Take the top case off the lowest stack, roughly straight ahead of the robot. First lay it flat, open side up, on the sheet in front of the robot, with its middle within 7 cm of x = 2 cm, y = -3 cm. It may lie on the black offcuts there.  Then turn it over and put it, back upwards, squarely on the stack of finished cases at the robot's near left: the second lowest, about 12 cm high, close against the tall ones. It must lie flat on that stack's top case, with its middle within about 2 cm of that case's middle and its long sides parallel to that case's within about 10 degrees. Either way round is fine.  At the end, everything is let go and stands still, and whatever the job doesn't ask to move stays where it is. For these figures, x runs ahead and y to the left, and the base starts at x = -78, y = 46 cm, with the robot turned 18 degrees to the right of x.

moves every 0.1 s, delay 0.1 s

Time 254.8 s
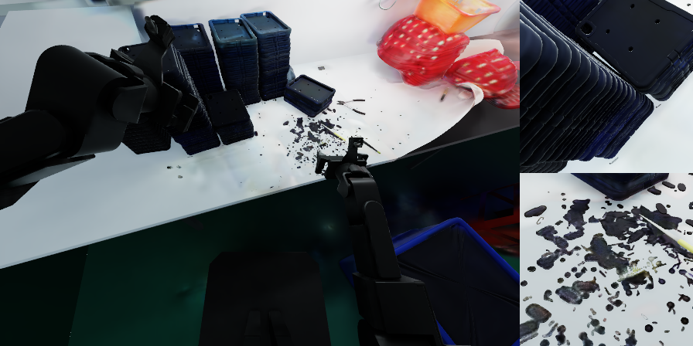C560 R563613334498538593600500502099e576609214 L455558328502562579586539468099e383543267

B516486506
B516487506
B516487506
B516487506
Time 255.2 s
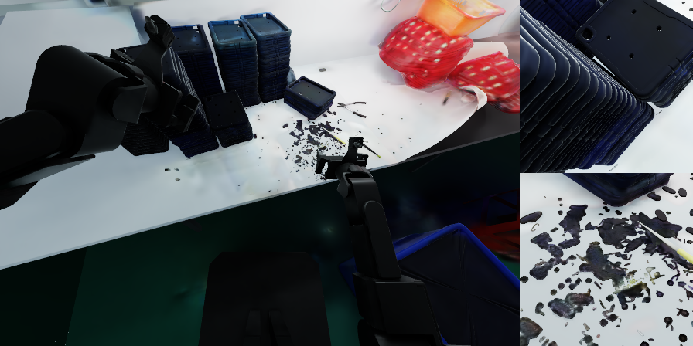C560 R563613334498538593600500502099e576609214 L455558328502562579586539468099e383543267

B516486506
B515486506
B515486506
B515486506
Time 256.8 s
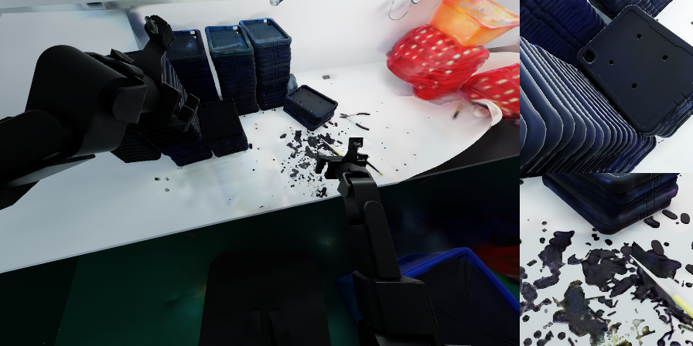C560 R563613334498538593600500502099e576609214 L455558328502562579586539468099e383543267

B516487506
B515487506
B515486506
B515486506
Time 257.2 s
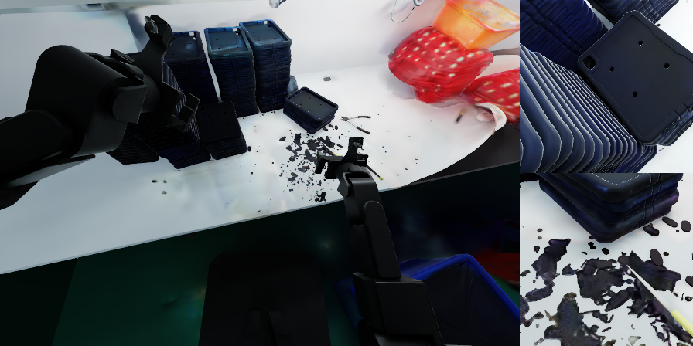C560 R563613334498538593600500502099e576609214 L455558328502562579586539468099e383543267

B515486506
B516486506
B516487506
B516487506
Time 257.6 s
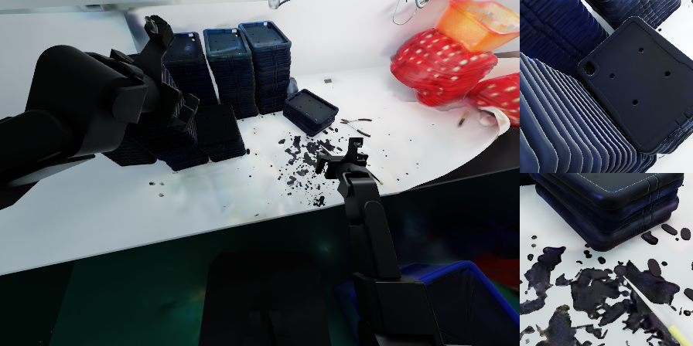C560 R563613334498538593600500502099e576609214 L455558328502562579586539468099e383543267

B516487506
B515486506
B515486506
B515486506
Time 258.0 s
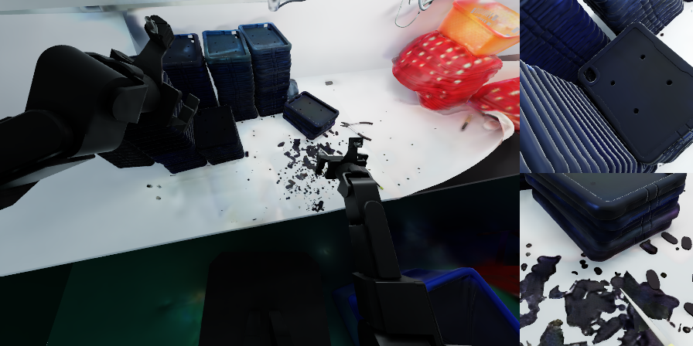C560 R563613334498538593600500502099e576609214 L455558328502562579586539468099e383543267

B516486505
B516486505
B516486506
B516486506
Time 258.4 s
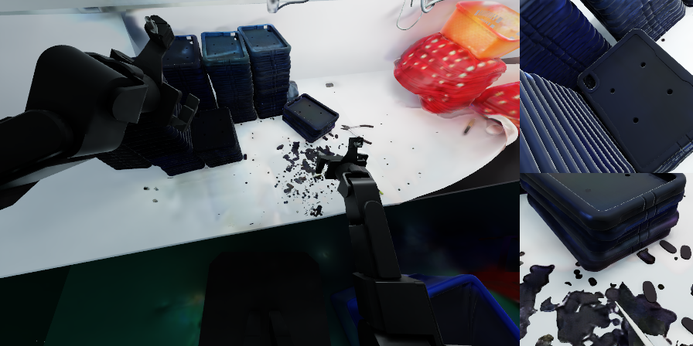C560 R563613334498538593600500502099e576609214 L455558328502562579586539468099e383543267

B515486506
B515487506
B515487506
B515487506
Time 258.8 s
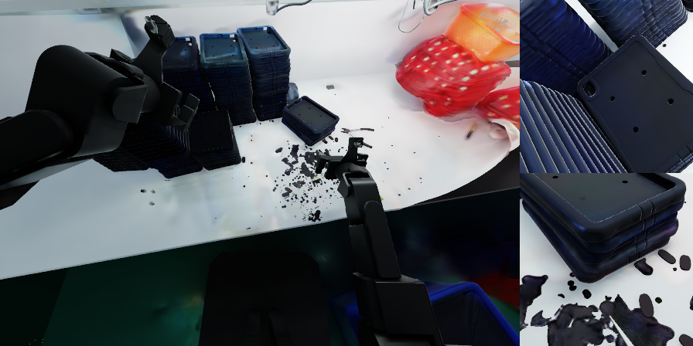C560 R563613334498538593600500502099e576609214 L455558328502562579586539468099e383543267

B516486506
B516486506
B516486506
B516486506
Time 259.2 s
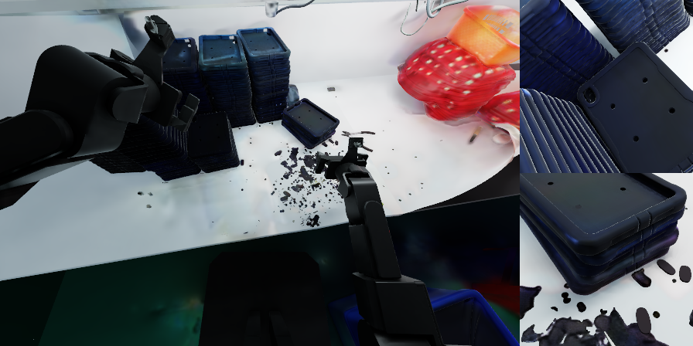C560 R563613334498538593600500502099e576609213 L455558328502562579586539468099e383543267

B515486506
B515486506
B515486506
B515487506
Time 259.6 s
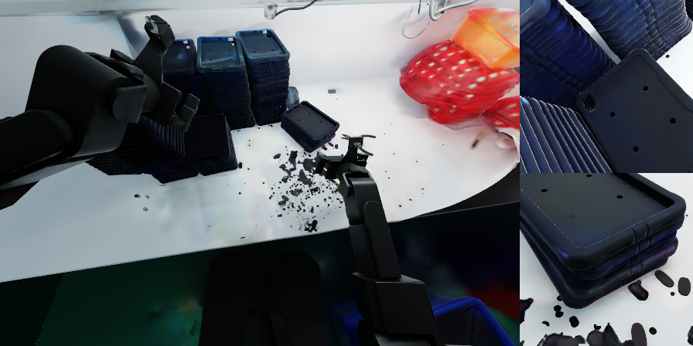C560 R563613334498538593600500502099e576609214 L455558328502562579586539468099e383543267

B516487506
B516487506
B516486506
B516486506
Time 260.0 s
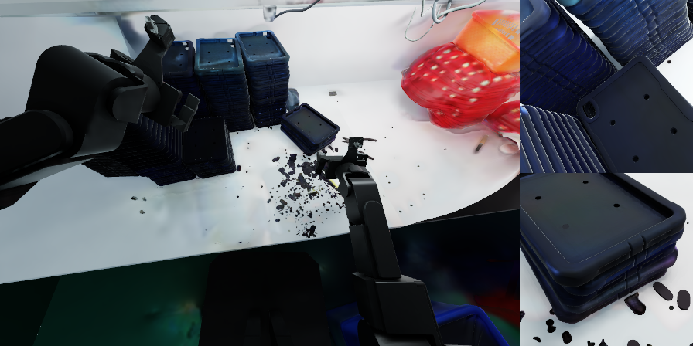C560 R563613334498538593600500502099e576609213 L455558328502562579586539468099e383543267

B515486506
B515486506
B515486506
B512490504
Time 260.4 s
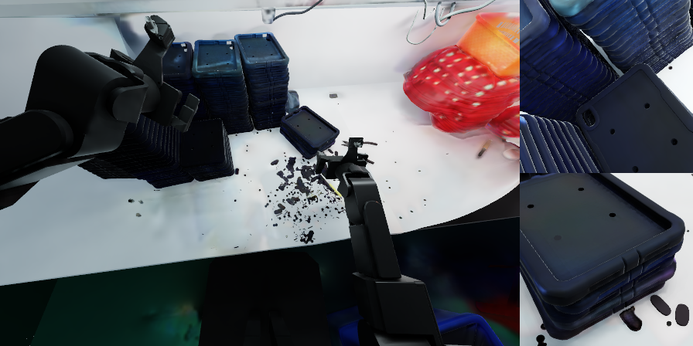C560 R563613334498538593600500502099e575609213 L455558328502562579586539468099e383543267

B508493502
B504496501
hold
hold
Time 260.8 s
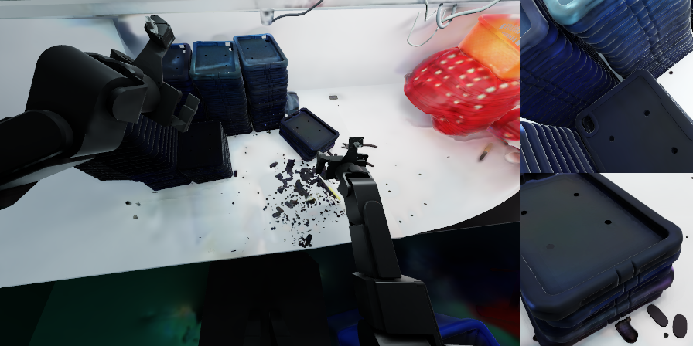C560 R563613334498538593600500502099e576609214 L455558328502562579586539468099e383543267

hold
hold
R500498503499499500460 L500502499500499497460
R501496506498497499460 L501504497500498494460
R503492514496494498460 L502511493500497487465
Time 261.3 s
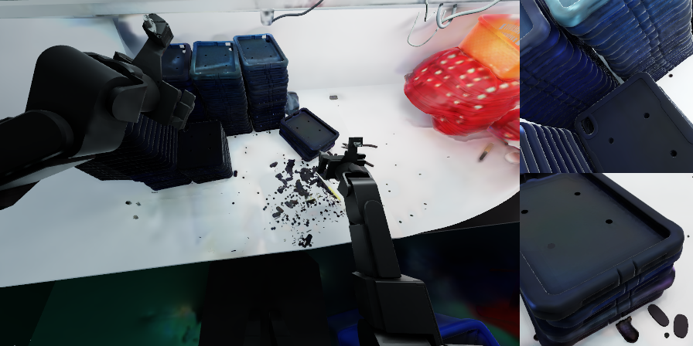C560 R562613335496539592600500504064e578608216 L454558329502561579588536470064e383545266

R507491520494492497481 L504514490501496482486
R511487528493490496500 L505521484499494477500e498522482
R511487532491487496500 L507522482500494472500e499529476
R514488536490486495500 L507523480501494471500
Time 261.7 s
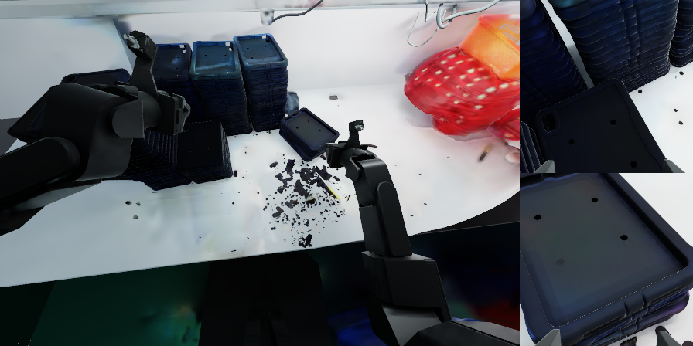C560 R564608346481551584597498523044e588604232 L456566324517553583598500480049e384556256

R516491538489486494500 L506525479500492469500
R513497538488486494500 L508523480501492467500
R513502537487486495500 L508521481501492467500
R513507535487487495500 L503523482500490468500
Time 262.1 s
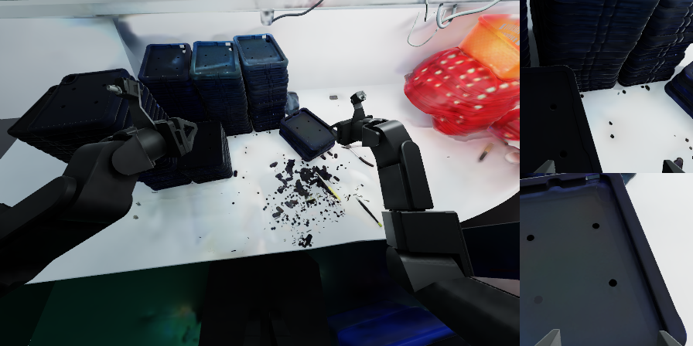C560 R566604359468563571590497543044e598596251 L459575318528542586592462489049e388572238

R515510534487488495500 L503522484501490467500
R512512527488490497500 L500525485500489468500e542544422
R513512522490493497500 L496531486498488469500
R509511513492495498500 L497531487499488468500
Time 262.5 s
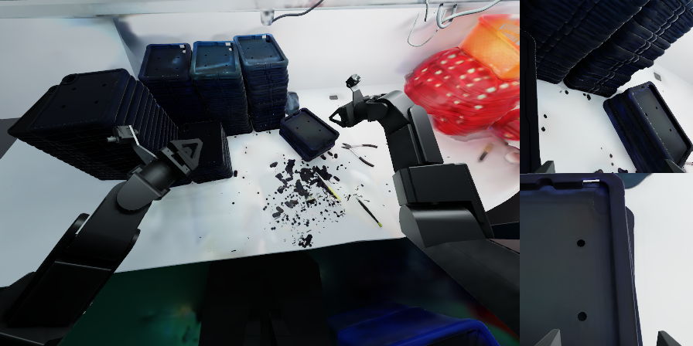C560 R570606371461573556581499558044e603584268 L463582311535520592559420495049e404590208

R508510508494497498500 L496533486498488469500
R506506503497498499500 L496535486497489470500
R505504500 L497534487498490471500
R504503498 L497531489497491475500
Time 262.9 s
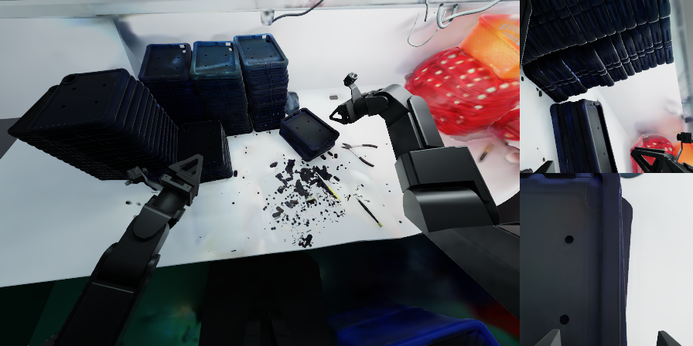C560 R571608373461576552580500560044e604580273 L464591305529504596520402498049e420596189

R502502499 L497529490496492480500
R502501499 L498519493498495486500
R502501499 L498516495498496491500
R502500499 L498510498498498496500
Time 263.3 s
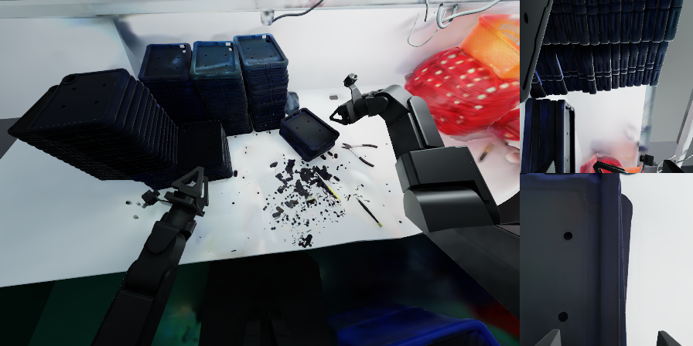C560 R571608373461576552580501560044e604580273 L464597303524500597502400499049e428597183

L498507498498499498500
L498504499
L498504499
L498504499
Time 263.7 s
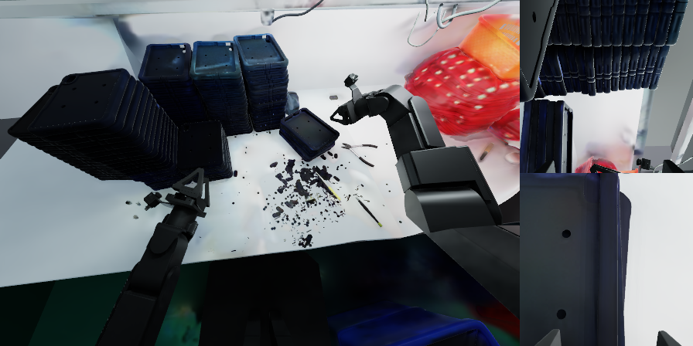C560 R571608373461576551580500560044e604580273 L464597303523500597501400500049e429597182

L498504499
L498503499
L499502499
hold
hold
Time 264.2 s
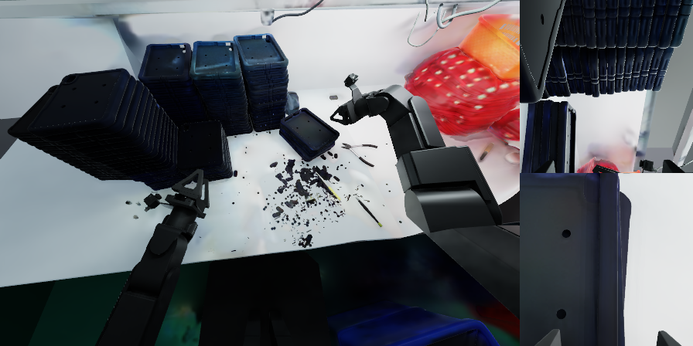C560 R571608373461576552580501560044e604579273 L464598302523501597501400501049e429596182

hold
R497504504
R493508509
R486517516
R479520523
R474524520
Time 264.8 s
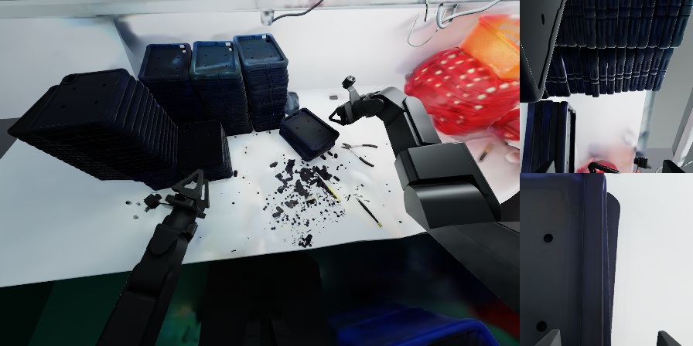C560 R568614379462575553580499559044e601577277 L464598302523501597501400501049e429596182

R478524515
R489522507
R492518504
R493512502
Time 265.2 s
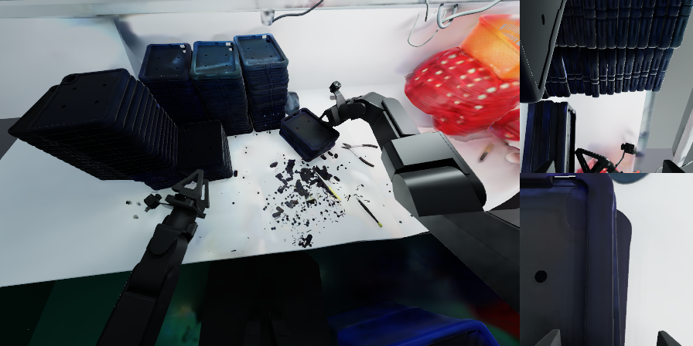C560 R566621382462576552581500559044e598576282 L464598302523501597501400501049e429596182

R492507501
R492501502
R492499502
R491498503
